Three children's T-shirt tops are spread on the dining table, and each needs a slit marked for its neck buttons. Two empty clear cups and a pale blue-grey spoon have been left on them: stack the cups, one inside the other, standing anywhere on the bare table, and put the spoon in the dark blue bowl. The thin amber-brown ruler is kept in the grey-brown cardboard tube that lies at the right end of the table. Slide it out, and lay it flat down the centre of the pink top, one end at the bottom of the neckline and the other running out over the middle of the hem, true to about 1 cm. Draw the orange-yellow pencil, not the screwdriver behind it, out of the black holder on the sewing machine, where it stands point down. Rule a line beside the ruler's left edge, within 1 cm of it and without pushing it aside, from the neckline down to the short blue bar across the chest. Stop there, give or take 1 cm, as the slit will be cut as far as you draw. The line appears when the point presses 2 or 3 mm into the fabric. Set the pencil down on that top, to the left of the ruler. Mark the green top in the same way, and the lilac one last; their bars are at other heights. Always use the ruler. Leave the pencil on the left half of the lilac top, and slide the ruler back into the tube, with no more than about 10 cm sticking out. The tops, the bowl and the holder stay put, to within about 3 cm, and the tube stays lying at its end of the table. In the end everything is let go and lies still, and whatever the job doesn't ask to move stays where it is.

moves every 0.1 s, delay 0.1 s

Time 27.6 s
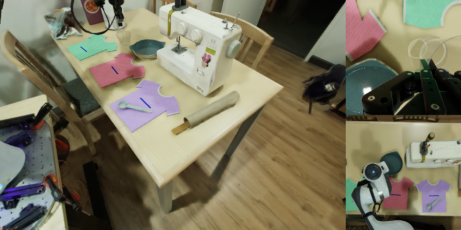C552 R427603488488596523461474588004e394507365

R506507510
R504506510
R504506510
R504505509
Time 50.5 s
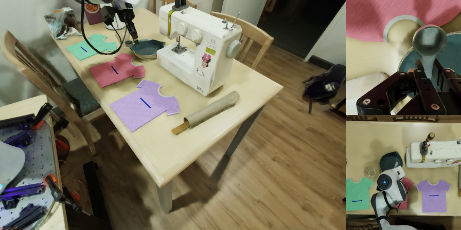C552 R452614463517598510460498592018e391499361

R529524543498492498490
R524530536498493498490
R519533529498495498490
R515533523498496498490
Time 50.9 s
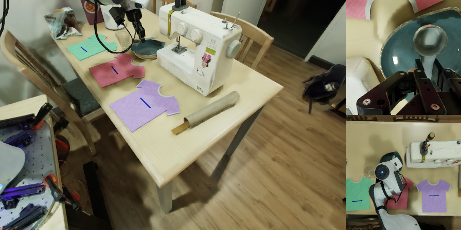C552 R458618473517598511453498588018e396512366

R511531516498497499490
R508527510
R507523506
R505520504
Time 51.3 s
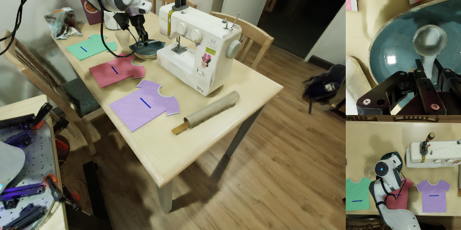C552 R460625477517598511451499587018e398521369

R504518503
R503518503
R503518502
R503517502
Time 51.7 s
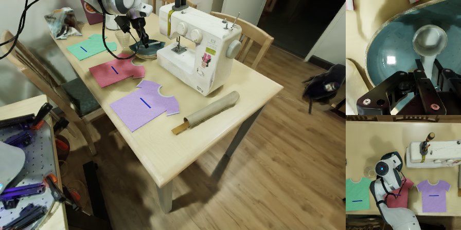C552 R460628478517598511451499587018e399524370

R504514502
R504512502
R503510502
R503509501
